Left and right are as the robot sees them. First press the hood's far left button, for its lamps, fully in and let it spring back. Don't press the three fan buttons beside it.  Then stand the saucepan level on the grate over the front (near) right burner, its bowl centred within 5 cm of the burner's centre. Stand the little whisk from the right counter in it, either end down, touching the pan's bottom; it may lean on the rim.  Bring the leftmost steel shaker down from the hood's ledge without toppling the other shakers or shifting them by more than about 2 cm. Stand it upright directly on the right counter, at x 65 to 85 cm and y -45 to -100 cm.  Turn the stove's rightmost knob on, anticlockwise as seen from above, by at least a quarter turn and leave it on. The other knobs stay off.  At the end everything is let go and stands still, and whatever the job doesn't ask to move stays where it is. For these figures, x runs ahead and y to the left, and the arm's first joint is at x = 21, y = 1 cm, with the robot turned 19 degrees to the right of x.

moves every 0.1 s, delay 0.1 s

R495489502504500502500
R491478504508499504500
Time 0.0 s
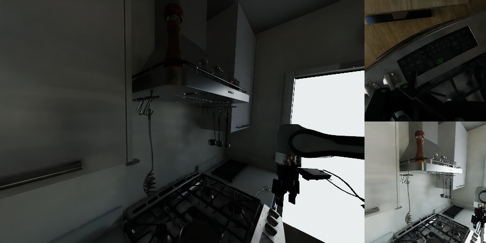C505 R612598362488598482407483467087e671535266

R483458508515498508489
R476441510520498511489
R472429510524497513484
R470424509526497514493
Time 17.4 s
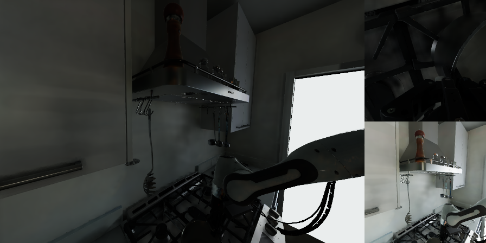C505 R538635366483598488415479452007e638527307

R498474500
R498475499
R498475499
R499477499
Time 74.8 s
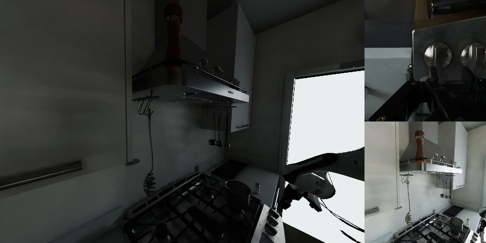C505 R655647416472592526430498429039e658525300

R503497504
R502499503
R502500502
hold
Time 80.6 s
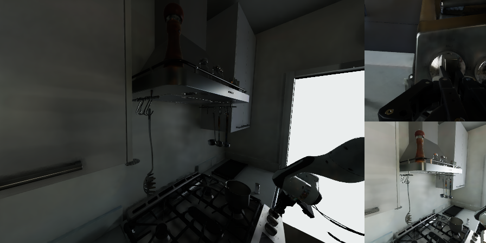C505 R652660421474593528437505423012e654527315

R501498499517439482490
R501498499519434481490
R501498500520431480490
R501498500520429479490
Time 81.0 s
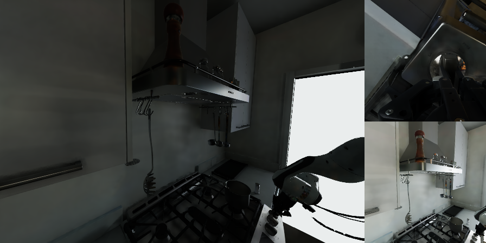C505 R652660421474593527493527404012e654527315

R501497499518432479490
R501498500514452486490
R501498500514455488490
R501498500513461491490e572509490
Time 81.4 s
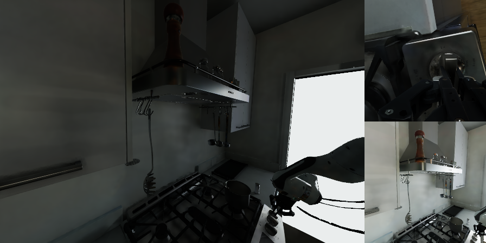C505 R652660421476594526554535423012e656527315

R500497501514460491490e581512488
R500497501512468495490e575512489
R500497501510477499490e565511490
R500497501507487504490
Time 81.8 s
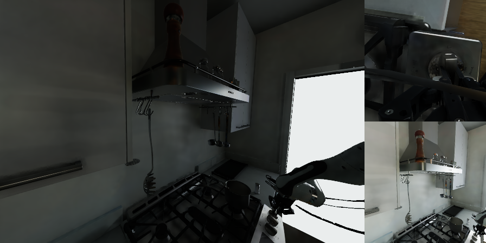C505 R653660421479595525579531447012e665528314

R500497501505495505490
R500497501503498504524
R500497501503499502524
R500497501502499502523
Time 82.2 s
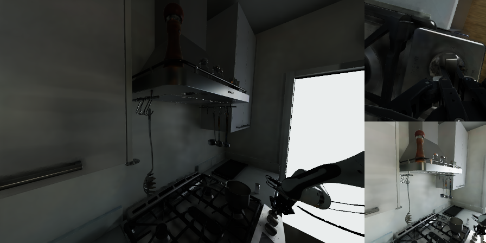C505 R653660421475593526581535453017e675529313

R500498501502499501515
R500498500502499501505
hold
hold
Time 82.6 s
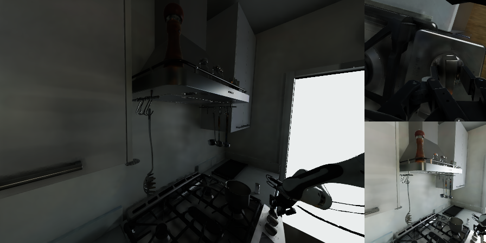C505 R653659421474593528581536454036e677530312

hold
hold
hold
hold
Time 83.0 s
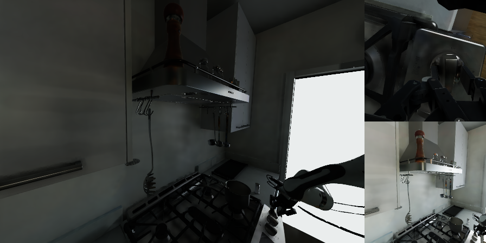C505 R653659421473592528581537455036e678530312

hold
hold
hold
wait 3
R503491497
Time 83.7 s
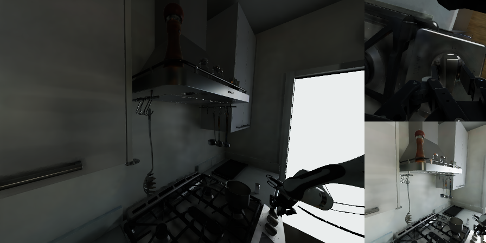C505 R653659421473592528581537455036e678530311

R506480494
R512462488499501500526
R514448482498501501526e533510438
R514443481498501503540e540516433
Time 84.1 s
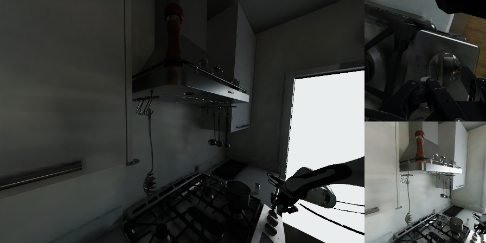C505 R655654420477593529583534456043e678530305

R512441481499501505535
R507453485499501506529
R503467488499501505521
R499483491498501503511e518511482
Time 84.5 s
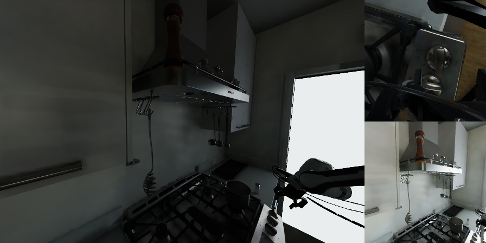C505 R660638416475592530582537456084e686533289

R497494493496501501500e512507493
R496500494496501501500
R496502495496501501500
R495502496496500502500
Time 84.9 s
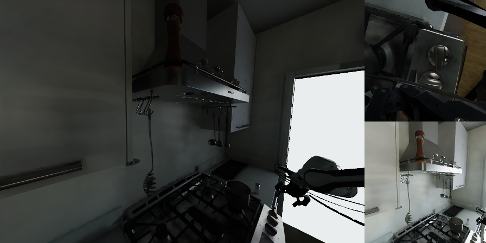C505 R660636415475592531582537456087e688535285

R495502496496500502500
R496501498497500502500
hold
R501499501
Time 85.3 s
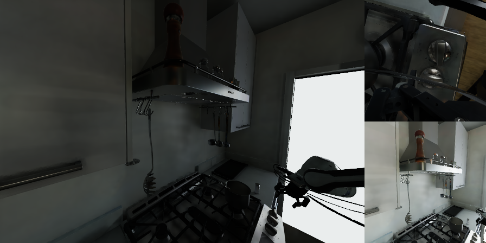C505 R659636414474592528581537455087e689535286

R502498501
R502499501
hold
hold
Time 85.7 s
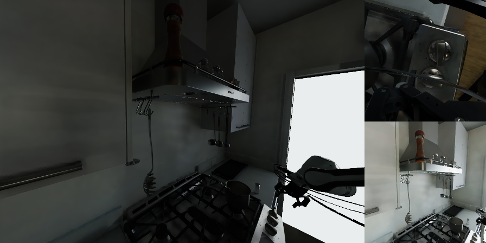C505 R659636414473592528581537454087e690536286

hold
hold
hold
hold
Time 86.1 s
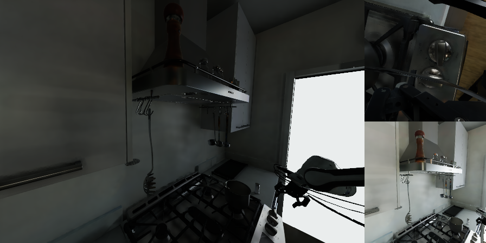C505 R659636414473592528581537454087e690536286

hold
hold
hold
hold
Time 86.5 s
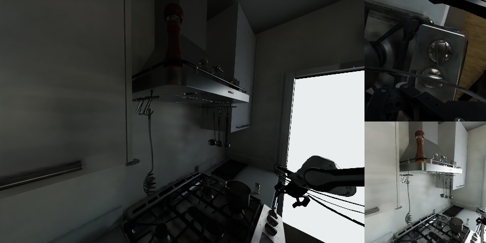C505 R659636414473592528581537454087e690536286

hold
hold
hold
hold
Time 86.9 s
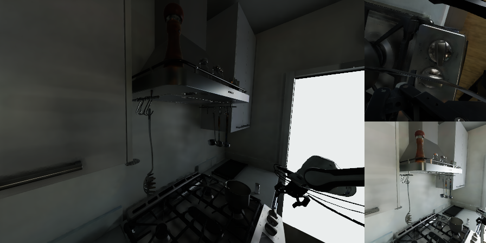C505 R659636414473592528581537454087e690536286

done
